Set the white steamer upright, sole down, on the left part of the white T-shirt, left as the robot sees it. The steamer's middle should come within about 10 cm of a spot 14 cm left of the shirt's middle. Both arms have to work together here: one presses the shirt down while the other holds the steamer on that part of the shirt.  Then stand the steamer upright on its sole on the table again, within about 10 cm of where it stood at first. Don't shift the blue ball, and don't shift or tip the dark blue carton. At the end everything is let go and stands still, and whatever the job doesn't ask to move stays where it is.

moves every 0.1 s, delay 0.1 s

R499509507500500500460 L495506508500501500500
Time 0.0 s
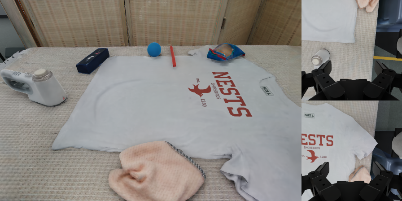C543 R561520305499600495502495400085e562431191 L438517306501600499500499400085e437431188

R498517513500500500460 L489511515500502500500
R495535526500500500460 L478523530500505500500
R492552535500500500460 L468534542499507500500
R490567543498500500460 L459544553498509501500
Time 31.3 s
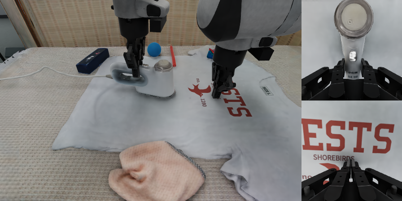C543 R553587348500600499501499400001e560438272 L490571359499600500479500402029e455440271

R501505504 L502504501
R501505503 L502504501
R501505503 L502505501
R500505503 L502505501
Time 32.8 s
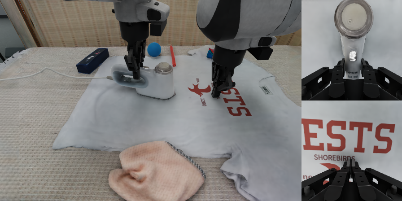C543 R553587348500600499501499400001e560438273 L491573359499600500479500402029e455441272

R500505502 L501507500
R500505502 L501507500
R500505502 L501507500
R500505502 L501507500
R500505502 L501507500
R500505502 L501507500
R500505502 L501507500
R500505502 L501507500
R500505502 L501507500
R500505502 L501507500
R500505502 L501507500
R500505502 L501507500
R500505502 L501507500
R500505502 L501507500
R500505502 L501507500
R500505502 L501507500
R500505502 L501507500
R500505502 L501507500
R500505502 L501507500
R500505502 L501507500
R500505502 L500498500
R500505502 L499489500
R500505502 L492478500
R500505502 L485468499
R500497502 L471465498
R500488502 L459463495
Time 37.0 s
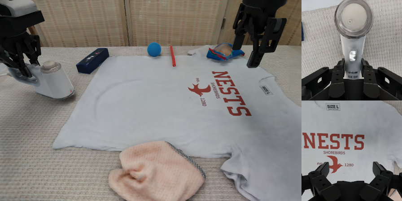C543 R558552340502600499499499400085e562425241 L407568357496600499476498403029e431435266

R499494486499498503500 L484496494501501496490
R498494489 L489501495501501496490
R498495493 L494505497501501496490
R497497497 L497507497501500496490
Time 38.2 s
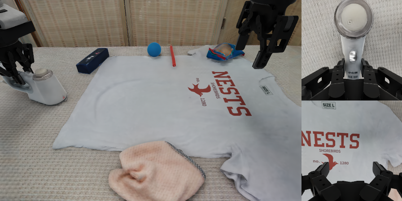C543 R558550336500600499501499400085e562424237 L401573355497600500475499403029e429437269

R500502503 L501505497500500497490
R500501503 L501506497500500497490
R500500504 L501506496500500496490
R500499504 L501506496500500496490
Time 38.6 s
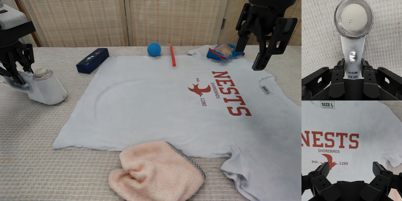C543 R558551336500600498501498400085e562424237 L401574356497600500475499403029e429437269

R500499503 L501506496500500497490
L501506496500500497490
L501506496500500497490
L501506496500500497490
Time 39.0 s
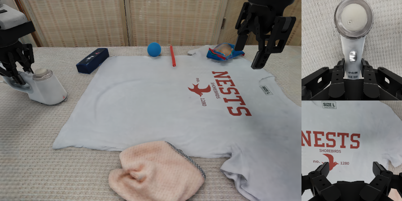C543 R558551337500600498501498400085e562424238 L401574356497600500475499403029e429437269

L501506497
L501506497
L501506497
L501506497
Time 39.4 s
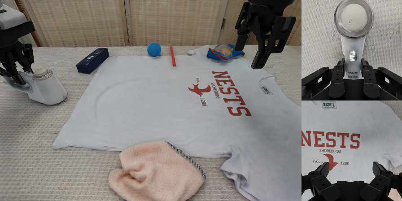C543 R558551337500600498501498400085e562424238 L401574356497600500475499403029e429437269

L501506497
L501506497
L501506497
L501506497500500498532
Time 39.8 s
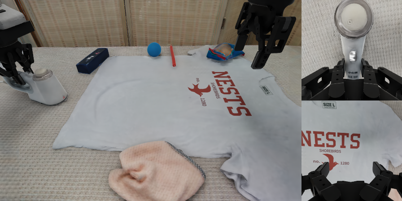C543 R558551337500600498501498400085e562424238 L401574356498600500475500403029e429437269

L501506497500500498532
L501506497500500499532
L501505496500500499523
L501500496500500499511
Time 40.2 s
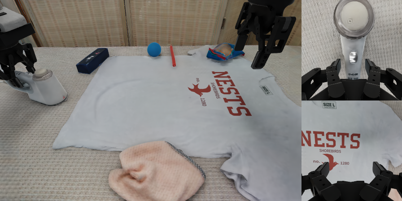C543 R558551337500600498501498400085e562424238 L401576355499600500475500403055e429438270

L501495497
L501492498
L500492498
L500492498
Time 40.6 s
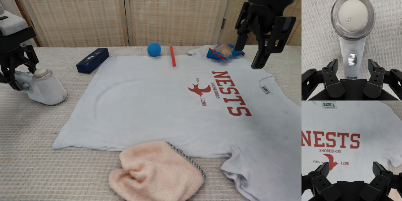C543 R558551337500600498501498400085e562424238 L401577355499600500475500403060e429438271

L500493498
L501494497
L501496496
L502488495499500499525
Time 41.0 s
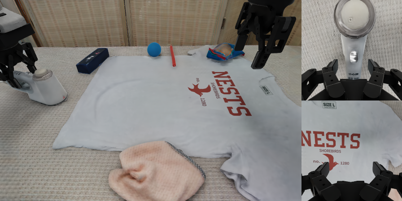C543 R558551337500600498501498400085e562424238 L401575356499600501475501403060e429438270

L502480495498500499525
L501460495499500500524
L501444494499500500511
L499439490
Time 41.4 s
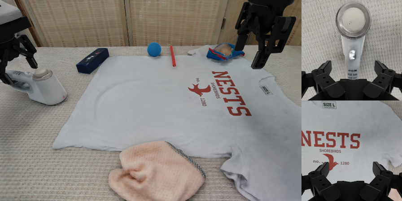C543 R558551337500600498501498400085e562424238 L402569355501600501475501403085e429435266

L498440486
L496454485
L495468484499501503500
L494480485498500504500
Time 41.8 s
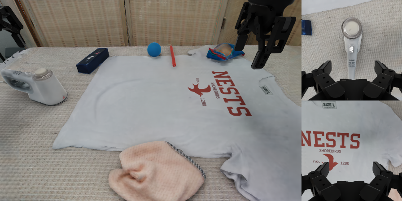C543 R558551337500600498501498400085e562424238 L403551353503600502475503403085e431429254

L494487487498500504500
L493493491497500504500
L493497494498500504500
L492500495498500504500
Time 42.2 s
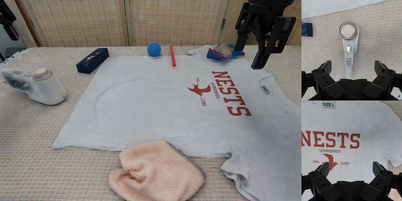C543 R558551337500600498501498400085e562424238 L403546351503600502475503403085e431427249

L492501496498500504500
L492501496498500504500
L492501497498500504500
L494501497498499504500
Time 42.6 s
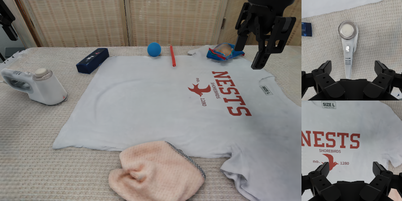C543 R558551337500600498501498400085e562424238 L402546350502600502474502403085e431427249

L497501498499499502500
hold
hold
hold
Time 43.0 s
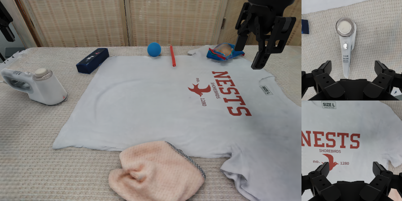C543 R558551337500600498501498400085e562424238 L401546350500600501475501403085e431427249

hold
hold
hold
hold
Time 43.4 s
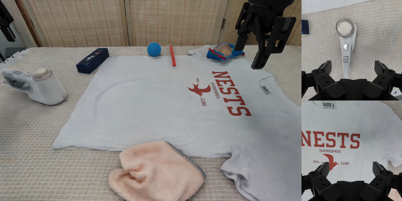C543 R558551337500600498501498400085e562424238 L401546350500600500475500403085e431427249

hold
hold
hold
hold
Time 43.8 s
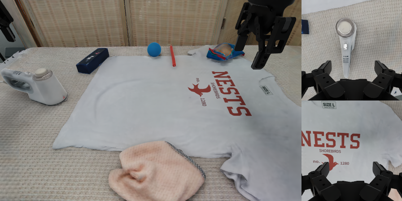C543 R558551337500600498501498400085e562424238 L401546350500600500475500403085e431427249

hold
hold
hold
hold
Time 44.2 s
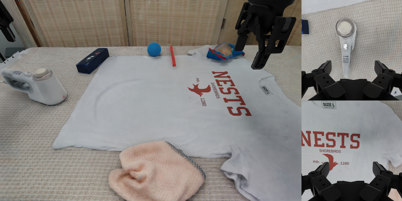C543 R558551337500600498501498400085e562424238 L401546350500600500475500403085e431427249

hold
hold
hold
hold
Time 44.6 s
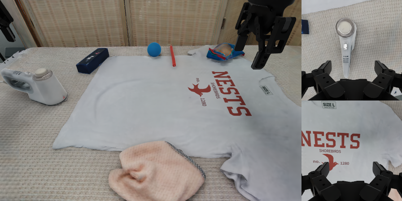C543 R558551337500600498501498400085e562424238 L401546350500600500475500403085e431427249

done
